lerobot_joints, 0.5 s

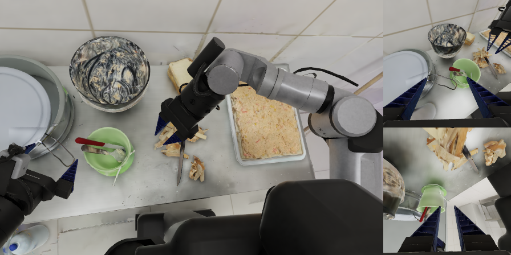R joints -110 -28 88 -73 -140 64 17, 290 149 172, -33 41 -85, -77 -64 -1, 36. L joints 66 49 70 -130 126 53 137, 238 411 236, 74 -32 -59, -39 -92 1, 103. Camera 152 213 860, 23 -21 -95, -5 -98 21
{"right_j1.pos": -110.2, "right_j2.pos": -28.2, "right_j3.pos": 87.8, "right_j4.pos": -72.6, "right_j5.pos": -140.3, "right_j6.pos": 64.1, "right_j7.pos": 16.7, "right_grip.pos": 34, "left_j1.pos": 66.0, "left_j2.pos": 49.5, "left_j3.pos": 69.6, "left_j4.pos": -130.5, "left_j5.pos": 126.5, "left_j6.pos": 53.3, "left_j7.pos": 136.6, "left_grip.pos": 100}

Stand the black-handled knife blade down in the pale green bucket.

{"right_j1.pos": -117.8, "right_j2.pos": -26.2, "right_j3.pos": 92.0, "right_j4.pos": -80.1, "right_j5.pos": -123.5, "right_j6.pos": 72.0, "right_j7.pos": 7.4, "right_grip.pos": 35, "left_j1.pos": 66.0, "left_j2.pos": 49.5, "left_j3.pos": 69.6, "left_j4.pos": -130.5, "left_j5.pos": 126.5, "left_j6.pos": 53.3, "left_j7.pos": 136.6, "left_grip.pos": 100}
